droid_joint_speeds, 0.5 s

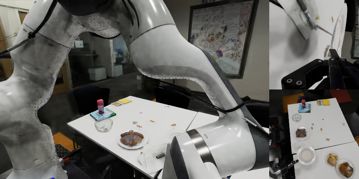R joints -46 34 -26 -125 85 100 -57, 361 -386 130, 81 37 -45, 48 1 88, 1. Camera -99 -463 534, 78 55 -29, 57 -82 -3

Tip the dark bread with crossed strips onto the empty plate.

[0.00, 0.09, 0.15, -0.02, 0.79, 0.24, -0.23, 1.00]
